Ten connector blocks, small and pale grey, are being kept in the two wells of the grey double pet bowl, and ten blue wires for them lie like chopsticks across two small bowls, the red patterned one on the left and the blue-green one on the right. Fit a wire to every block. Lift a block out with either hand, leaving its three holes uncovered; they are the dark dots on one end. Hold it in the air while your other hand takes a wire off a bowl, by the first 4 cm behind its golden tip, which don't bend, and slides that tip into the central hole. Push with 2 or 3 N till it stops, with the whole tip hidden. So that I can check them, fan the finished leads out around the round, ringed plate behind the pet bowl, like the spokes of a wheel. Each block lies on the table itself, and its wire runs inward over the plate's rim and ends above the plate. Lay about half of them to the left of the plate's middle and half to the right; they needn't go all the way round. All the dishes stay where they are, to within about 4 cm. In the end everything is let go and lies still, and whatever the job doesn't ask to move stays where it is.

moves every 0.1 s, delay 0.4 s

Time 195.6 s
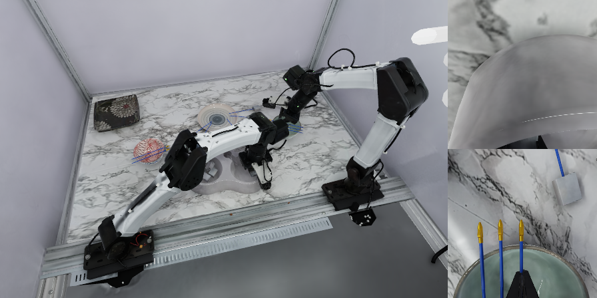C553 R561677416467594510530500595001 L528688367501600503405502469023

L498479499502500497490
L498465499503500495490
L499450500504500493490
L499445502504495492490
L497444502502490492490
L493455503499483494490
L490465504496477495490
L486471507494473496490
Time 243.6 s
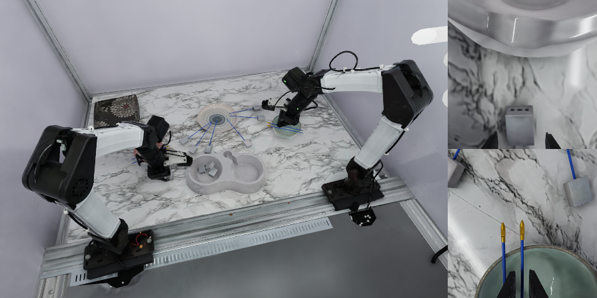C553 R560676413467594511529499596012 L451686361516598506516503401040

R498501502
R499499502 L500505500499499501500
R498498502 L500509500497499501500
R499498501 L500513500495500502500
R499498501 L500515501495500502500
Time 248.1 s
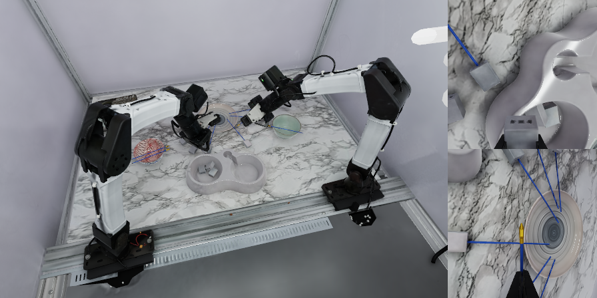C553 R522668413435576508440443556001 L489670381534594502575474439023

R480501495504492503499 L511494500494493497490
R485499495503494503499 L509494501496496498490
R488498494502495503499 L507495502497497498490
R488497492502496503499 L507494505498498498490
R488498491501496502499 L507495505
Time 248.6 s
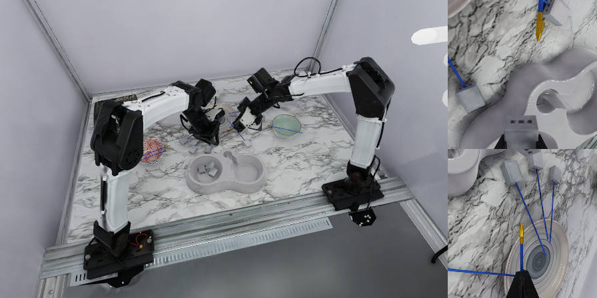C553 R512670411432574502434438541001 L496670385538592499582466455023

R488498491501496502499 L506495505
R489498492501496502499 L505496505499499498490
R491499494501497502499 L504496503
R492500496501497502499 L502496500
R494500498 L503495500
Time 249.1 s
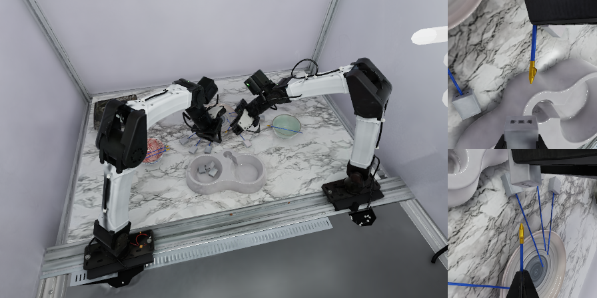C553 R510670408432573500432437538001 L498669388539592500583464458023

R494500499 L502495499
R494500500 L502495499
R494500500 L502495499
R495500500 L502496499
R496499500 L502497499
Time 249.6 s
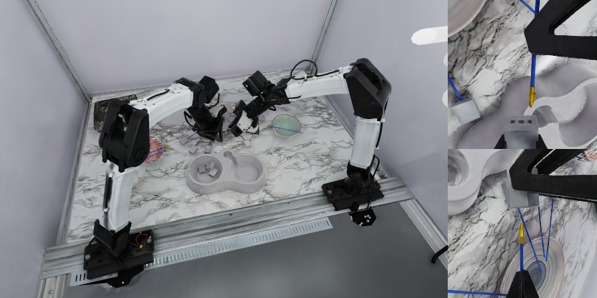C553 R509669407431573499432437537001 L499669388540592499583463459023

R497497500
R498497500
hold
hold
hold
hold
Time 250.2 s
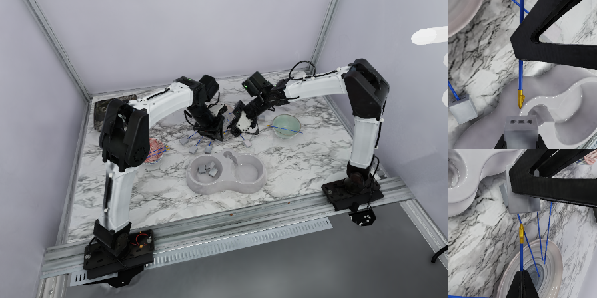C553 R508669407430572499433435535001 L500668388541591499583462459023

R499499498
R498498496
R498498496
R499498498
hold
R501499501
R502499501
R502500501
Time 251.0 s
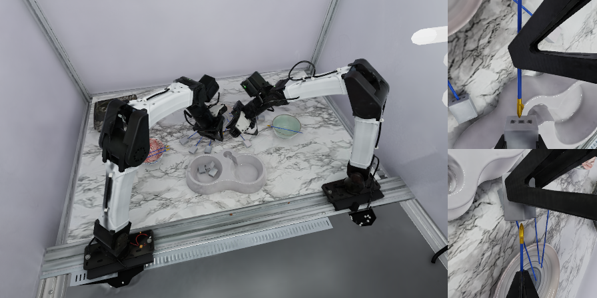C553 R506669405430571498432435534001 L500668388541591499583462459023

R502500501
R502500501
R501500499500500499499
R499500496
R499500496
R500500497
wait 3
R499500497500499500499
R498500494
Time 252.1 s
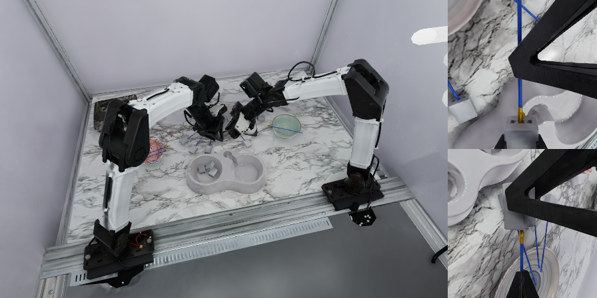C553 R506669404430571497432435534001 L500668388541591499583462459023

R497500492500498500499
R495500490
R495500491500497500499
R495500489500497500499
R495499489500497500499 L500499502
R496499490500497500499 L500499502
R496499492 L501499503
R498500495 L501499502
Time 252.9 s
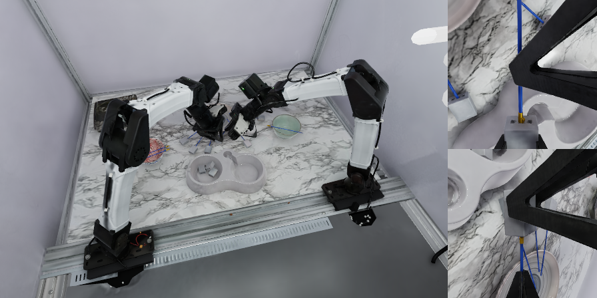C553 R505669402430572497431435533001 L499668388540591498583462459023

R499500496 L501499502
R499500497 L501499502
R499500497 L500499502
R499500497 L500499502
R499500497
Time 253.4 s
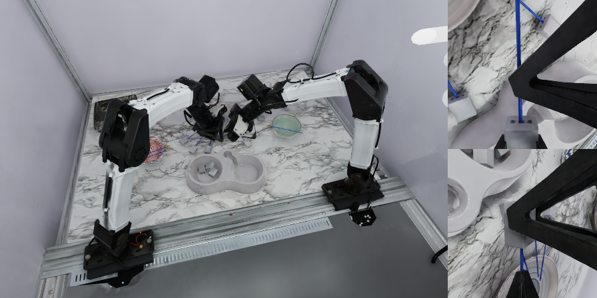C553 R504669401431572496431435532001 L500668388541591498583462459023

R499500497
R498500496
R498500496
R498500496
R498500496
R498500496
R498500496
R498500496
R498500496
R499500497
R499500497
R499500497 L501499502
R499500497 L501500502
R499500497
R499500497 L501499502
R499500498 L501499502
R499500498 L501499502
R499500498 L501500502
R499500498
R499500498 L500500502
R500500499499499501515
R501500501499500501515
R500500501499500501519
R504502512502503499507 L498501494497500501490
R505502513502504499500 L498501494
R506503513501504498500 L498501494
R506503513501504498500 L498501495
R506503513501504498500 L498501495
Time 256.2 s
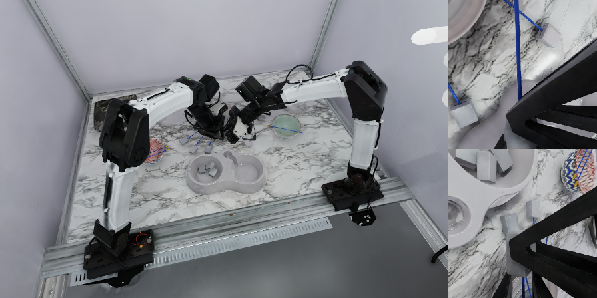C553 R502668397430571492431434530021 L500668389541591501583463458023

R506503513501504498500 L498501495
R506503512501504498500 L498501495
R510499513501503498500 L498501495
R515494515501503498500 L498501495
R522487517502503499500 L498501495
R525480516 L498501495
R528476514500507500500 L499501496
R530474511498512500500 L499500496
R532482507494517499500 L500500497
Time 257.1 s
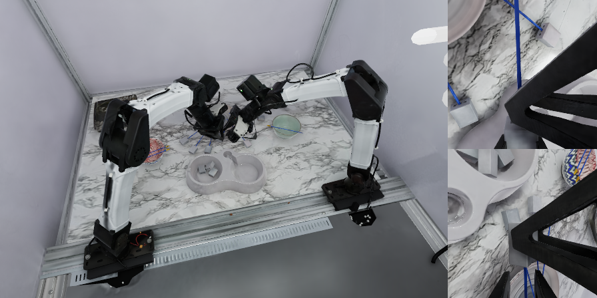C553 R505669400431572492430436532021 L500668389541591501583463458023

R535494504490521497500
R537504504487525494500
R537507507487527493500
R537506509488529493500
R537505510489530493500
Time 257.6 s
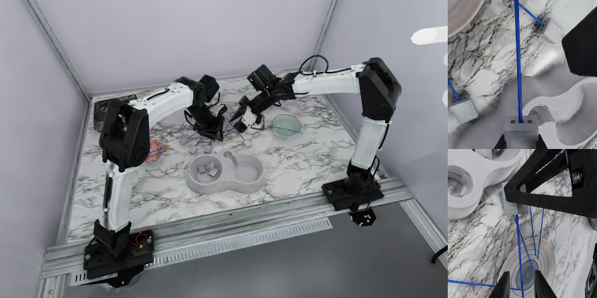C553 R513662404429571497434436541021 L500668388540592499583463459023

R538505510489530493491
R538505511488530493491
R538506511489529493494 L487503508503505501490
R538507510489529493500 L474507515507510503490
R532506507492523494500 L473507515507511503490
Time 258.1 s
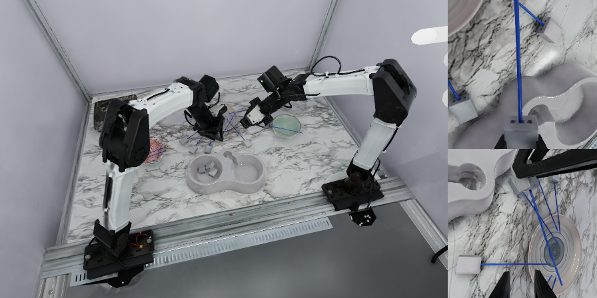C553 R523664404434575503445449566019 L500668388540591499583463459023

R531506506492522494500 L464511519509513505490
R530506506493522494500 L460514519510516507490
R530506506493521494500 L461516518510517508490
R532507506493522494500 L456519519511519509490
R532506506493522494500 L454521520511519509490
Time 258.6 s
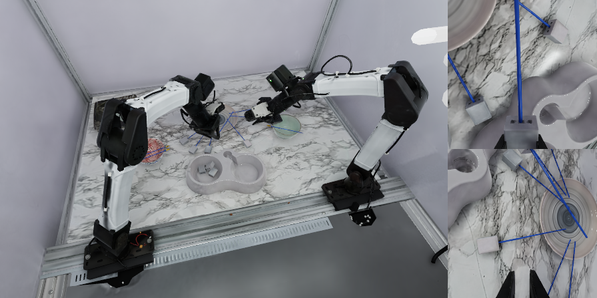C553 R532664406439579509462462584013 L494668392541591501580465452023

R532506506493521494500 L456523518510519509490
R532506505493521494500 L455524519510519510490
R532507505493522494500 L456525521510520510490
R531507504493521494500 L459526520510519510490
R532508504493521493500 L457527522510520510490
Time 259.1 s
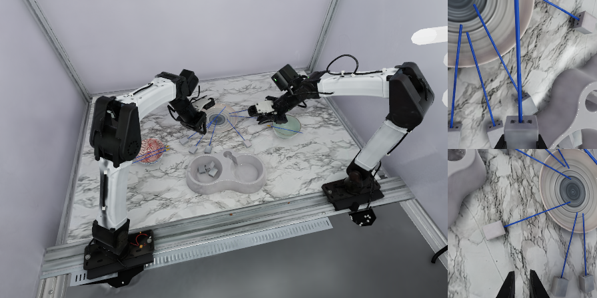C553 R539665407444582512479472594013 L480670400538592506571476434023

R533508505493522493500 L456525524511520509490
R532508504493521493500 L459524523511519509490
R532508503493520493500 L462527522511518508490
R530508502494519494500 L468528520511517508490
R528508502495517494500 L474529517509516507490
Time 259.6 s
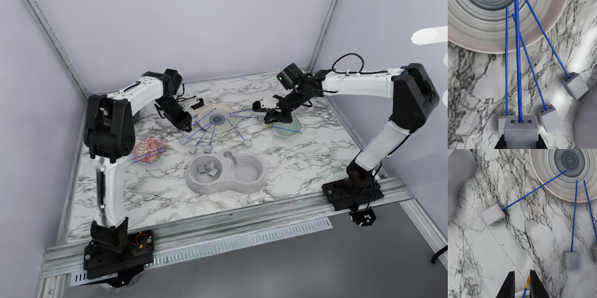C553 R546666408450585513496483598013 L466674406533594510558488420023

R525507501496515494500 L477530514507514507490
R522506501497513494500 L481527511505511506490
R521509501498512494500 L485526507503508506490
R519511502498511494500 L489525504501505505490
R519513502498510494500 L492526503499503504490
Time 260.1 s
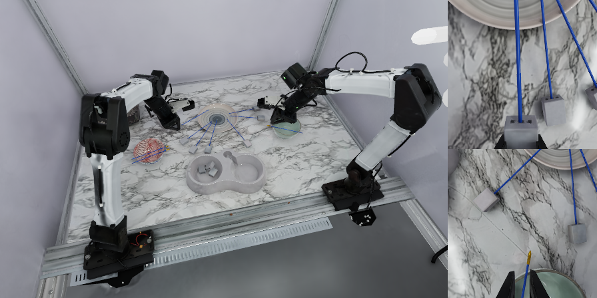C553 R552668409455588513513492599013 L456679413531594515544500410023

R518514502498509494500 L492527502498502504490
R518517501497509493500 L493527501497502504490
R518519500496509492500 L493525501498501504490
R518519500497508492500 L493521502498501503490
R517517500498507493500 L493517503499501503490
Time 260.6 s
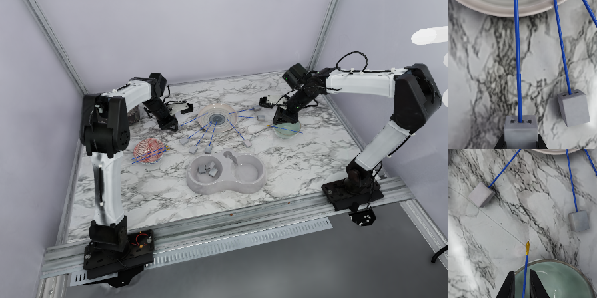C553 R554668409457589513520495598013 L454683414530594516539503408023

R516513500499506493500 L493515502499501503490
R515512500499505494500 L493513503500501503490
R515511500500505494500 L493512503500501503490
R514511500500505494500 L493512503500501503490
R513510500500504495500 L494511503
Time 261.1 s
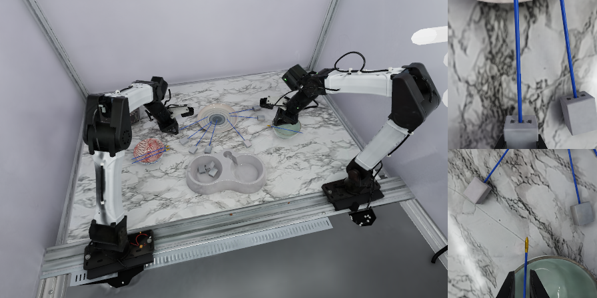C553 R555670409459590512524498597013 L454686414530595513538501408023

R508505501500503497500 L495507503
R504501501 L497502502
L499499502
hold
hold
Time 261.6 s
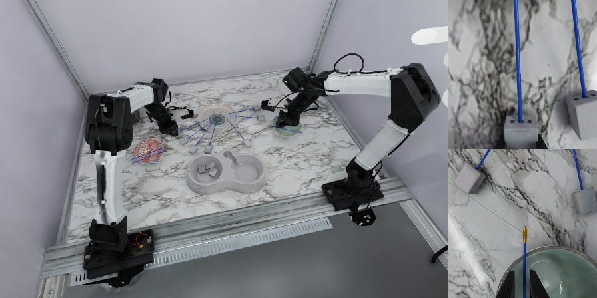C553 R558673409464592512527498596013 L452690414528595512537501407023

hold
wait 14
L500499500500500500522
L500499500500500500522
L500499500500500500519
hold
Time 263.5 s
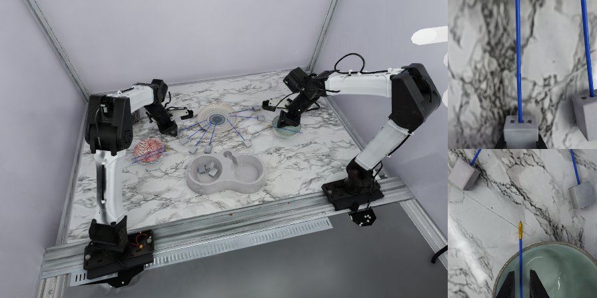C553 R559673409464592513528497596013 L452690414527595513537502407023

L500484500504500499500
L500469500507500499500
L502455499508501500500
L503442498509501500500
L510445485506502502500
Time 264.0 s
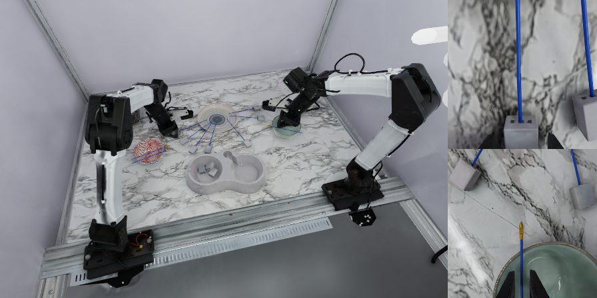C553 R558673409464592513528498596013 L452690414527595513537502407044

L517453473503503504500
L520465468500503505500
L526479459498503506500
L526492452495502506500
L522500450494500507500
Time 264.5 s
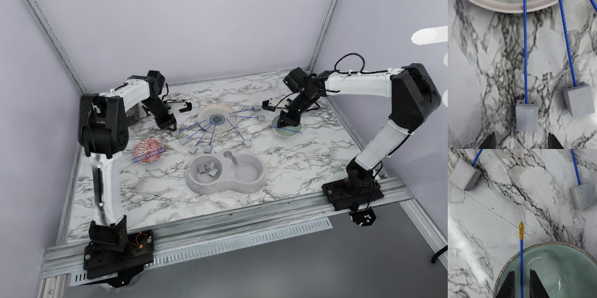C553 R558673409464592513528498596013 L452676415527594520537509407044

L521499452496500507500
L522496454497500507500
L520495457498500506500
L522495457499499506500
L521498455498499506500
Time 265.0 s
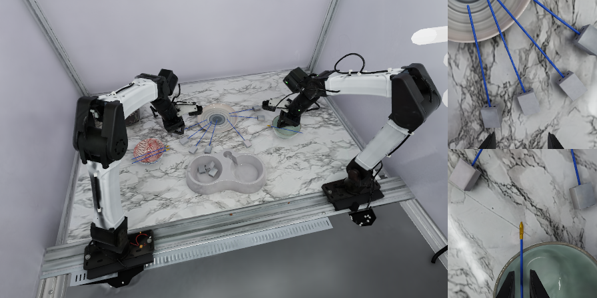C553 R558673409464592513528498596013 L463672401522596516530509405044

L519499456498499507500
L519500457498499507500
L516502460498499507500
L512504462498498507500
L508504467498498506500
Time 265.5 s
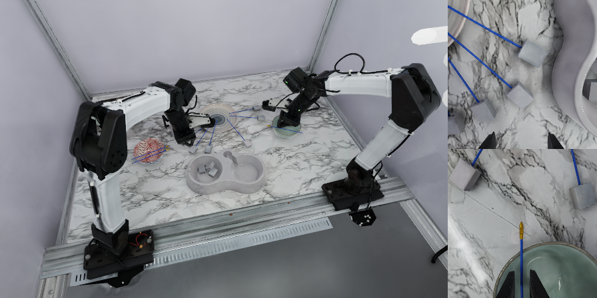C553 R558673409464592513528498596013 L474671387517598514526509404044

L504505472498498505500
L501505477499498504500
L499505479499498504500
L499504482499499504500
L500502484
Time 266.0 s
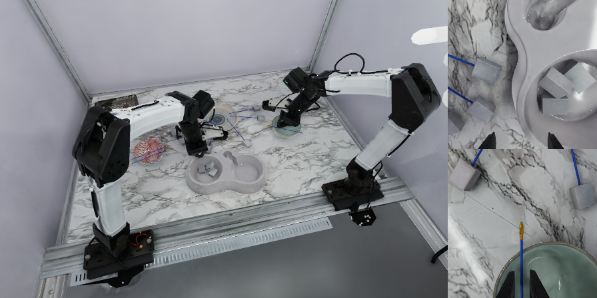C553 R558673409464592513528498596013 L482673376511599512524509403044

L500502485
L499504485
L499504485
L499503488501500502500
L499500491
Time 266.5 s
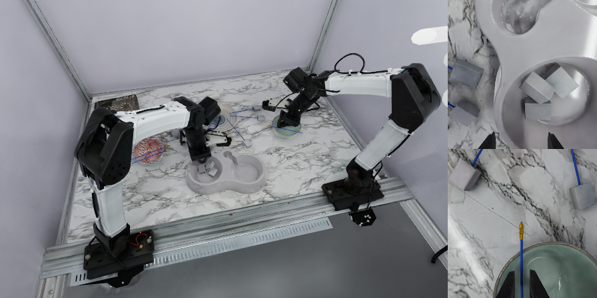C553 R558673409464592513528498596013 L483675372509599511524508403044

L498498494
L497498494
L497498494
L497498494
L498498495
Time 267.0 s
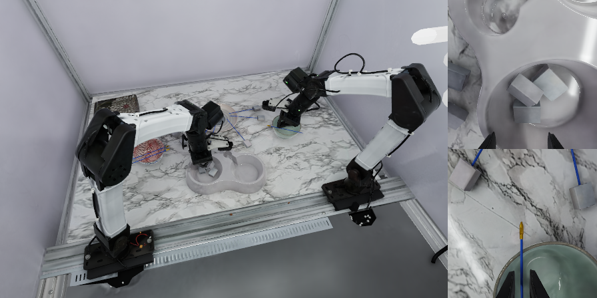C553 R558673409464592513528498596013 L484676369507599509523507403044

L499498498
hold
hold
hold
hold
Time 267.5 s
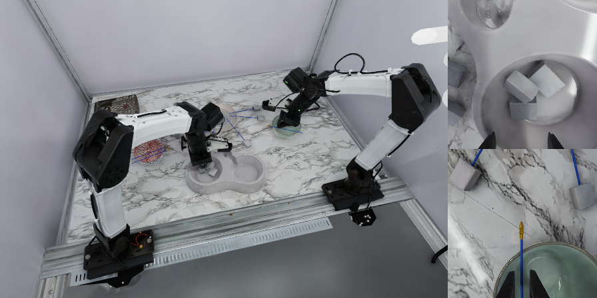C553 R558673409464592513528498596013 L483676368507599511524509403044

hold
L500510500497498502500
L499518501495497504500
L499520501495497504500
L499525501494498505500
L500524501494499505500
L501521502495499504500
L502518503496499503500
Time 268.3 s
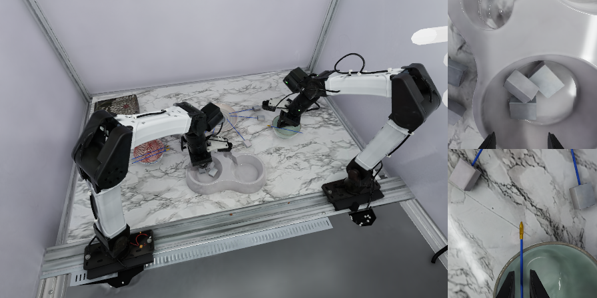C553 R558673409464592513528498596013 L483678368506599509525508404044

L503512504497500502500
L503508504
L503506505
L503505505
L503505505
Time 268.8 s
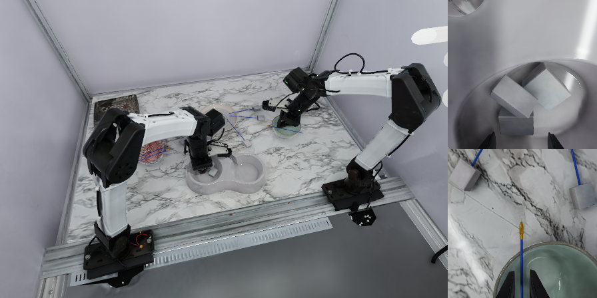C553 R558673409464592513528498596013 L482684367501600504526504403044

L503505505
L503504504
L501502502
L501503501
L500505500499500501500
L500505499
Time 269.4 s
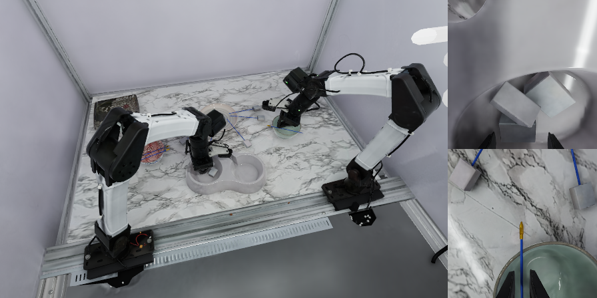C553 R558673409464592513528498596013 L483685368500600503526503403044

L500508500498500502500
L500508500
L499508500
L499507499
L499505500
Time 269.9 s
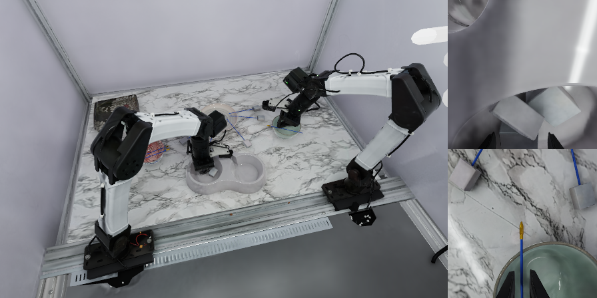C553 R558673409464592513528498596013 L483686368500600502526502403044

L499504499
L499504499
L499504499
L499504500
L498504500
L498504500
L499503499
L499502499
L499502499
